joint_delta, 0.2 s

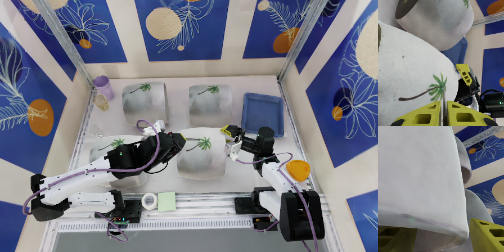R joints 2 59 17 27 -58 -75, 261 -152 191, 48 87 -15, 47 -11 88, 47. L joints -69 66 68 -39 -24 -85, 186 13 309, 64 -54 -55, 16 -60 79, 3. Camera -153 -22 988, 50 1 -86, -2 -100 -2

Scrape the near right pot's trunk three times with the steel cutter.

R505501500542505508494 L500496491509501500497
